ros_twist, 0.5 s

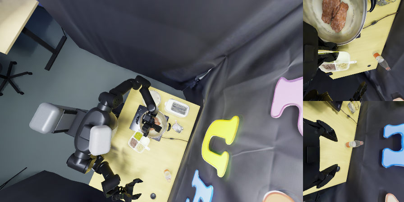R 483 -354 235, 78 18 -60, 24 -97 3, 92. L 343 52 201, 16 -64 -75, -23 -77 60, 3. Camera 337 202 1446, -6 14 -99, 93 38 0

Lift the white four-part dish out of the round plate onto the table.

right_twist: {linear: {x: 0.000, y: 0.000, z: 0.000}, angular: {x: 0.00, y: 0.00, z: 0.00}}
right_gripper: {position: 0.092}
left_twist: {linear: {x: 0.016, y: -0.117, z: 0.000}, angular: {x: 0.00, y: 0.00, z: 0.00}}
left_gripper: {position: 0.000}
